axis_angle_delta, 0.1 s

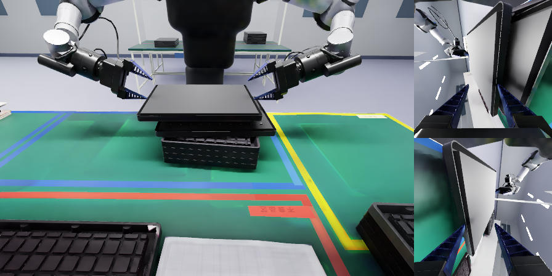R 253 -211 185, 1 92 -39, 0 39 92, 71. L 248 153 183, 1 -92 -38, -1 38 -92, 71. Camera 915 -4 406, -84 0 -54, -1 100 1

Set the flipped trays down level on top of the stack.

right position: -0.2 0.0 -0.6; rotation: 0.94 0.32 0.06 1.0; gripper: 7.0
left position: -0.2 -0.8 -0.6; rotation: -0.87 -0.10 -0.48 0.9; gripper: 7.0
